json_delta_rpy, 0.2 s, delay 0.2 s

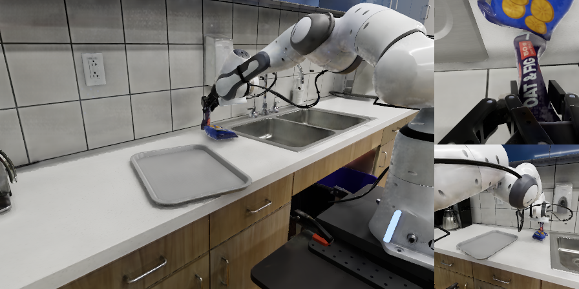R 903 -207 115, 67 -6 -74, 7 100 -2, 40. Camera -122 649 397, 71 -63 -32, -67 -75 0

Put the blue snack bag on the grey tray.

{"arm": {"position": {"x": -17.5, "y": 1.1, "z": -0.1}, "rotation": {"roll": 0.1, "pitch": 0.7, "yaw": 0.7}, "grip": 0.00}}
